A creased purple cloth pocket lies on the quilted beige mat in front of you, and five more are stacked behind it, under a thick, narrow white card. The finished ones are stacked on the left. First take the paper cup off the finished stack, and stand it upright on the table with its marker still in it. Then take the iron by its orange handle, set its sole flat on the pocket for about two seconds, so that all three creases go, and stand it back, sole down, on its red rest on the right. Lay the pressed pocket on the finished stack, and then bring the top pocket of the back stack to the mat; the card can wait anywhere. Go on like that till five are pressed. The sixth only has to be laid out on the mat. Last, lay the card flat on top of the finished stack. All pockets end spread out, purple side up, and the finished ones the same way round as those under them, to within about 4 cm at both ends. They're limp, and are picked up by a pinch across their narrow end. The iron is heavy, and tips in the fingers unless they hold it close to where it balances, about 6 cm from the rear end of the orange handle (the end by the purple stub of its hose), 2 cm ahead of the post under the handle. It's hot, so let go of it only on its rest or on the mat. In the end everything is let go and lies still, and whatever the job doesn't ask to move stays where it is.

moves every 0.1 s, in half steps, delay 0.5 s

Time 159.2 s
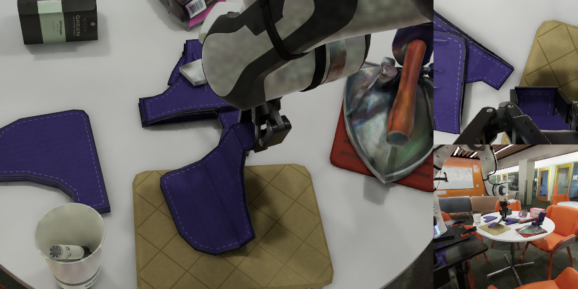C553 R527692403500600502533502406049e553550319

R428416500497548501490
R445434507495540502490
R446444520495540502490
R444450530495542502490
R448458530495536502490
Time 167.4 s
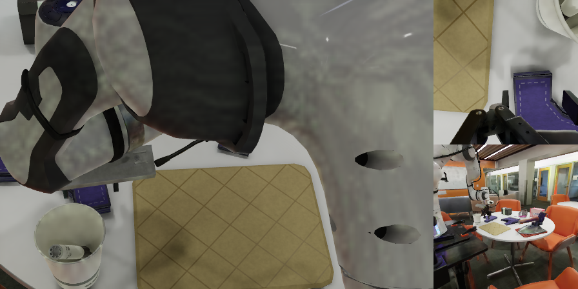C553 R471708387498600501401499483066e516559319

R550474562497540497500
R542476559496536498500
R544480566498536499500
R546482570498538499500
R542488566498534499500
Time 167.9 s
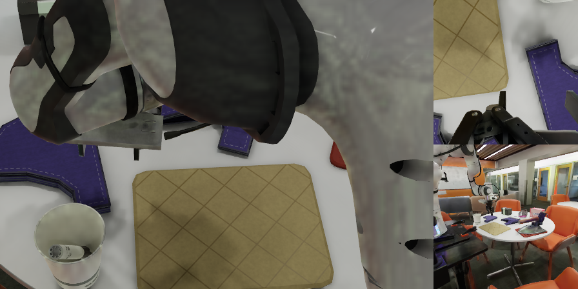C553 R479698395498600503400498506072e519554317

R544496571498536499506
R545504578498540499506
R540510574496536498505
R543516579496536498500
R545520582498538499500
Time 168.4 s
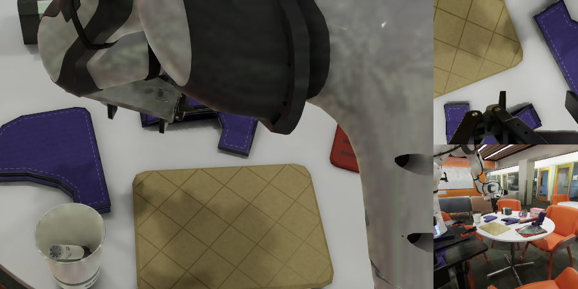C553 R489692407499600504405497532072e522554318

R539522577498534499500
R543526579498536499500
R545530584498538499500
R539530577498536499500
R542536581498536499507
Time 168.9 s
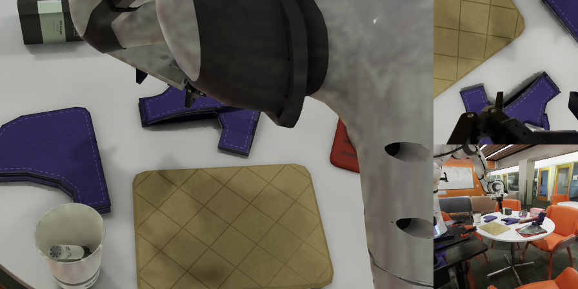C553 R498690417499600504414497551079e524557321

R543540583497538501507
R539540577497534501505
R539548577500534500500
R534552573500534500500
R528552566500532500500
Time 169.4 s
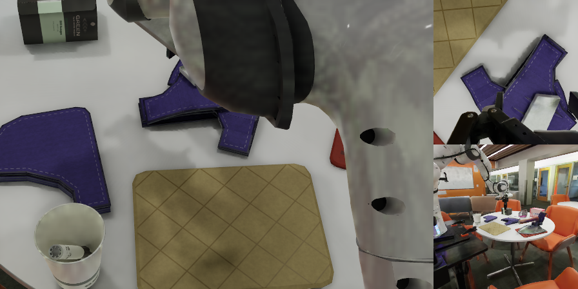C553 R508691431499600505430496572080e526566326

R518544551498522499500
R511544541498514499500
R506544533498508499500
R504544528498506499500
R503542523
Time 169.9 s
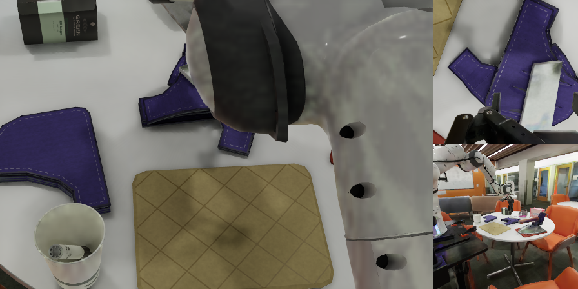C553 R516696442498600506449494586085e529577331

R503536519
R500532515
R499532513
R499530508
R498530506
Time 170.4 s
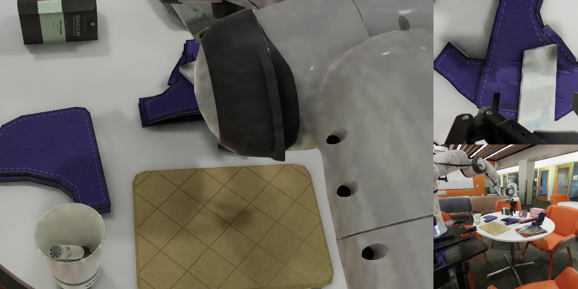C553 R519702447498600506455494589085e530587334

R498530506
R498526506
R498522504
R498518504
R498514504
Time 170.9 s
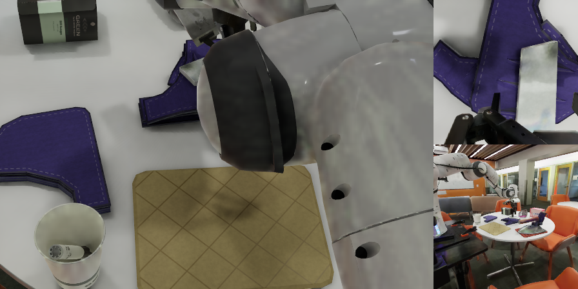C553 R519705448498600506455494589085e531592334

R498514504
R499514502
R498512504
R499506508
R499500508
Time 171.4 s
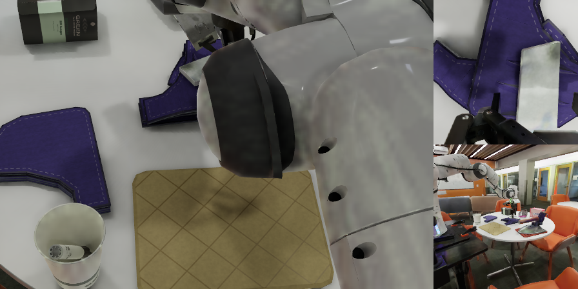C553 R519706448498600506455494589085e531594334

R499496506
R498494504
R500496500
hold
hold
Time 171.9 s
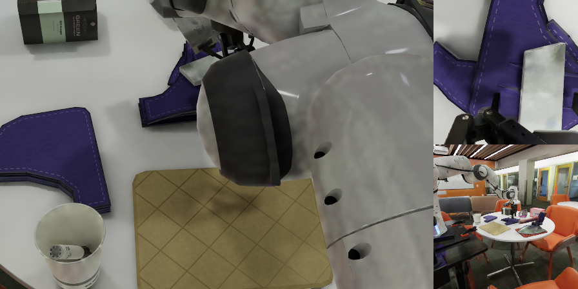C553 R519709448499600505455495589085e531597335

hold
hold
hold
hold
hold
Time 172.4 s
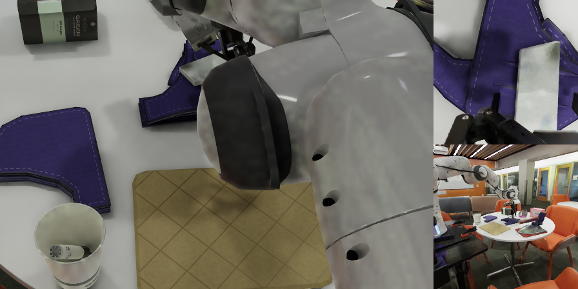C553 R519708449499600505455495589085e531598335

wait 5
R498496499
R498496499501502498460
R498496499501502498460
R498496499500500500460
R500496500500500500460
R502496501500500500460
R502498501500500500460
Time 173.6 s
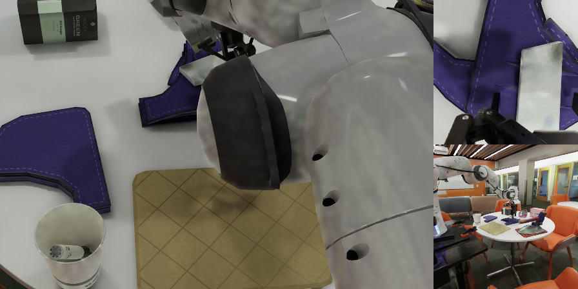C553 R519709449499600505455495589082e531598335

R500500500500500500460
R500500500500500500460
R500500500500500500460
hold
hold
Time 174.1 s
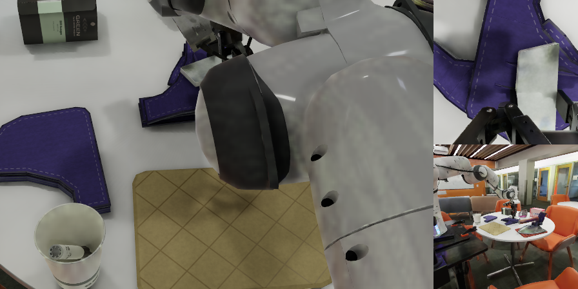C553 R519708449499600505456495590049e531598335

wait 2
R500492500
R500484500
R504466495
R507450490
R518452473500496500490
R530458456500494500490
R545474434500490500490
R554488419500486500490
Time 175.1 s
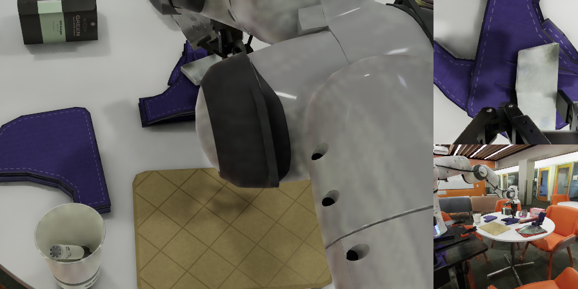C553 R519707449499600505456495590049e531596334

R550494419500486500490
R552496413499486502490
R552496413499486502490
R551494415499486502490
R553492416501484503490
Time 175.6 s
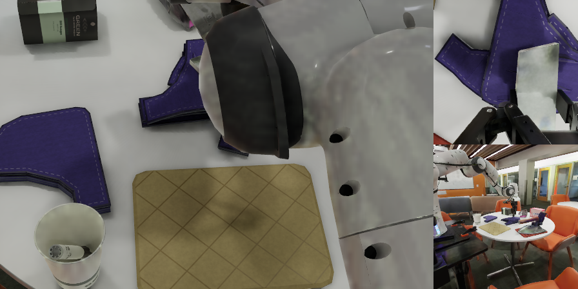C553 R524700444500600506455495589049e531582333

R551492415500484504490
R547492420502484505490
R547492420502484505490
R544490421502484505490
R542490427502484505490
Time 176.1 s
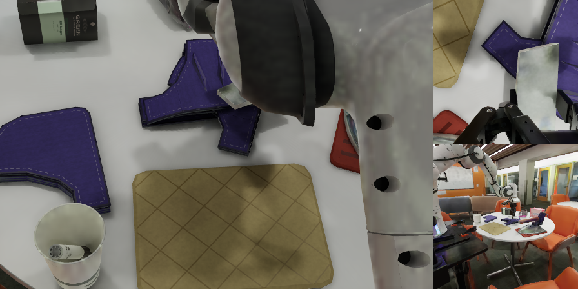C553 R535701429501600504450497587049e534569329

R541490428502484505490
R543490429504484506490
R542490433504484506490
R544490432505484504490
R546490433505484504490
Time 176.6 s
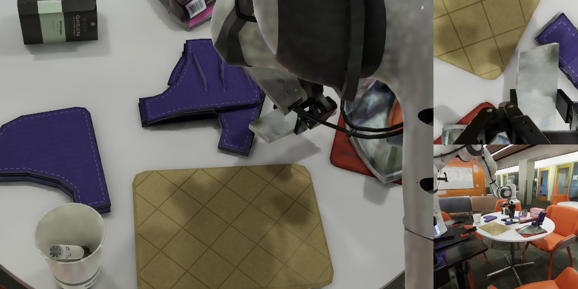C553 R547702414501600503445498583049e539559325

R544490438505484504490
R544490438505484504490
R546488437505482504490
R545488441505484504490
R547488442505484504490
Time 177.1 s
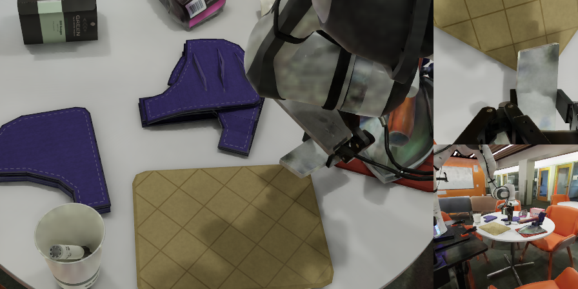C553 R557703399500600503440498580049e545552321

R547488442505484504490
R543490449506484502490
R543498451506484502490
R541506454506484502490
R533524468506486502490
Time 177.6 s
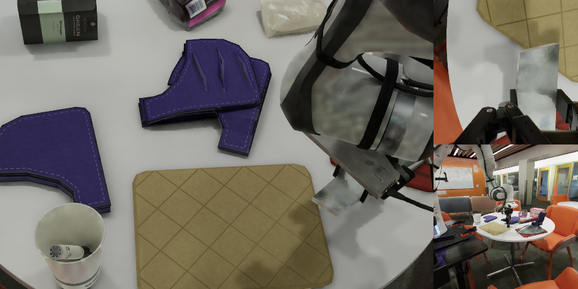C553 R567703386499600502435498576049e551547318

R524534484506490502490
R512532503506492502490
R504538517506494501490
R500542526506494501490
R499544528506494501490
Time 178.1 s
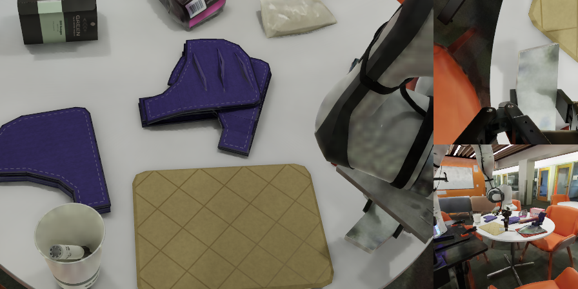C553 R577705371498600502430497571049e558544314

R500542530506494502490
R503534534506494502490
R506530537506496502490
R505530539508496501490
R505530539508496501490
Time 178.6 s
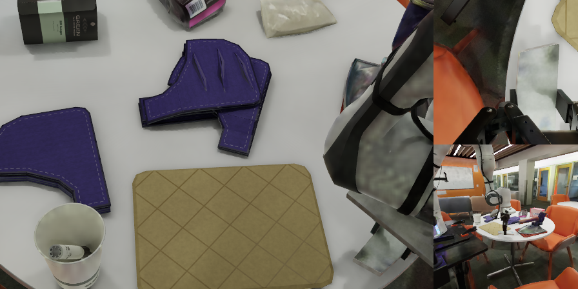C553 R578709367498600502429497571049e562546315

R503532538506494501490
R504532536506494502490
R503526538506494502490
R503520538506496502490
R504516536506496502490
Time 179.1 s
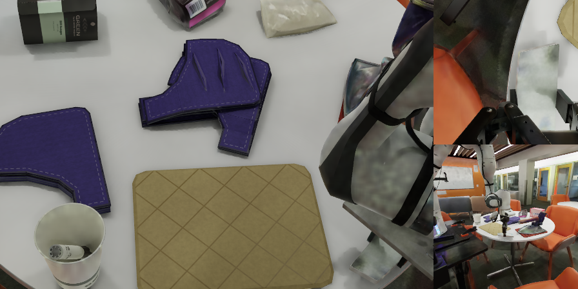C553 R578713367498600502429497571049e563549317

R504514536506496501490
R502514536506496501490
R502514536506496502490
R503514529506496502490
R502512520
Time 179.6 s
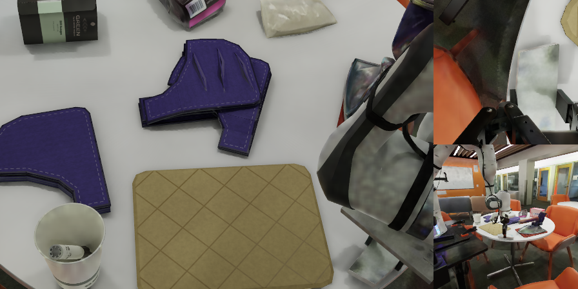C553 R578715367498600502429497570049e564551319

R504508510
hold
hold
R496494498
R496494498
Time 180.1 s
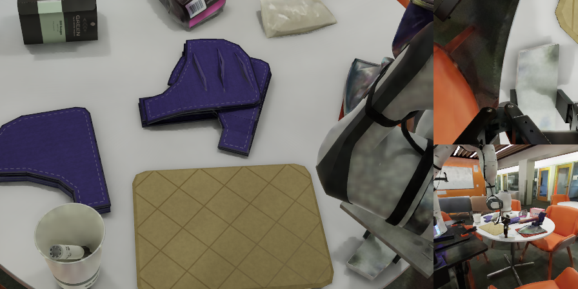C553 R578717371497600504428495569049e565553320

R497494497
R500494496
R500494496
R500494496
R500494496
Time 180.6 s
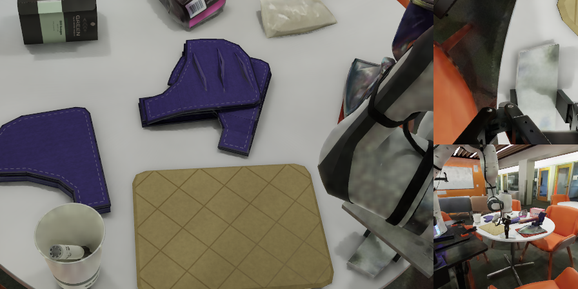C553 R578718372497600505428494569049e566554320

R500494496
R500494496498500499523
R500494496498500499523
R500494496498500499523
R500494496498500499516
R500488496498502499506
R502482496
R498464499499506497500
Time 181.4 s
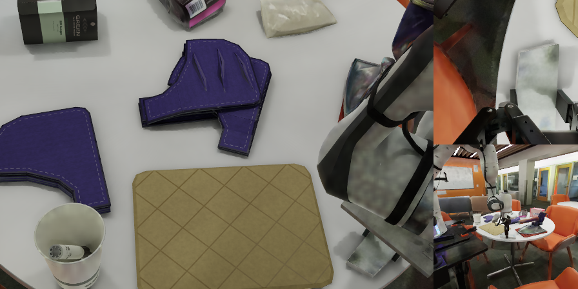C553 R578718372497600505428494569056e566554320

R496448500497510497500
R482444507497512497500
R468444515497514497500
R444462529497516497500
R430478538498518495500
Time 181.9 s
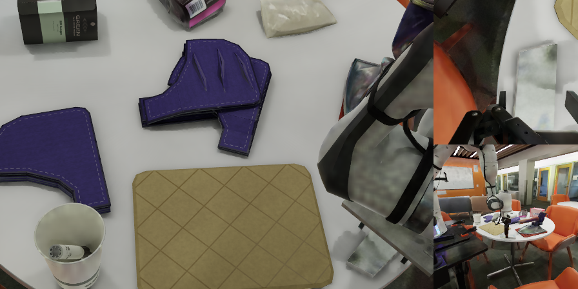C553 R579715372498600506428494569072e564552319

R442494530497514497500
R441504538497516497504
R442508545497516497500
R445508553498518495500
R436512560496518494500
